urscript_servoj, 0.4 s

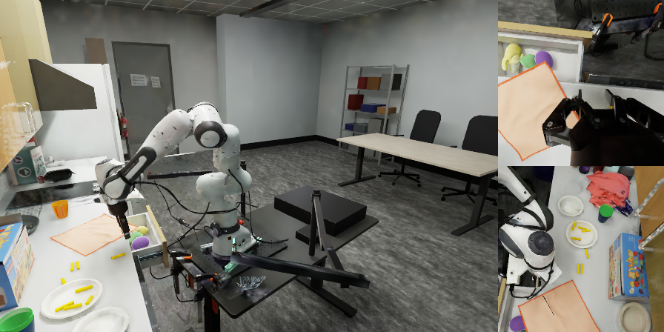R joints 65 22 -92 -140 26 129 -41, 393 -211 57, -11 1 -99, 11 99 0, 58. Camera 701 971 716, -63 -72 -30, -75 66 0
servoj([1.1282, 0.3887, -1.6015, -2.4361, 0.4562, 2.2536, -0.7088])
rq_move(86)

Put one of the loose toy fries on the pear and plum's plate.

servoj([1.2486, 0.3997, -1.6016, -2.4301, 0.5333, 2.3183, -0.6459])
rq_move(87)
